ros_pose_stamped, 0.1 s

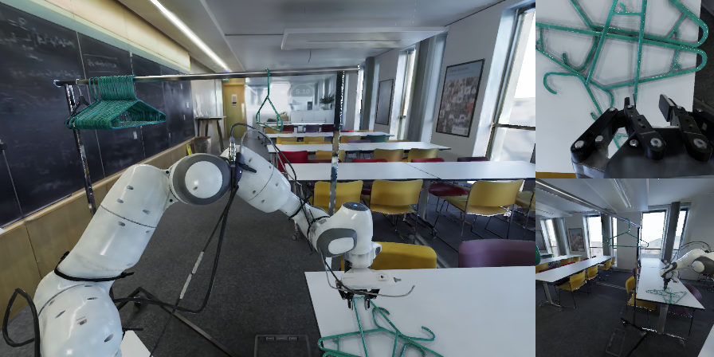R 633 -291 122, 8 -9 -99, -57 82 -12, 40. Camera -53 -527 734, 72 64 -28, 66 -75 -1
pose: {position: {x: 0.6326, y: -0.2911, z: 0.1216}, orientation: {x: -0.299, y: 0.953, z: -0.053, w: 0.026}}
gripper: {position: 0.0404}

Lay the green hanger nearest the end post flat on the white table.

pose: {position: {x: 0.6217, y: -0.2257, z: 0.1925}, orientation: {x: -0.307, y: 0.943, z: -0.128, w: 0.028}}
gripper: {position: 0.0398}
